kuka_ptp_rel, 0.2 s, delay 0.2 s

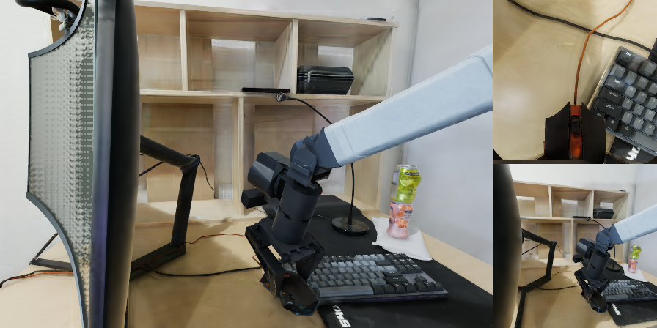R joints 40 111 84 -42 8 17, 315 255 82, 35 12 -93, 38 -93 2, 61. Camera -59 396 369, 97 -16 -16, -16 -99 1

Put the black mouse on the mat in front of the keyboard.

PTP_REL {A1 -2.87, A2 -3.08, A3 -3.99, A4 0.45, A5 -4.00, A6 -10.04}
GRIP(50.8)
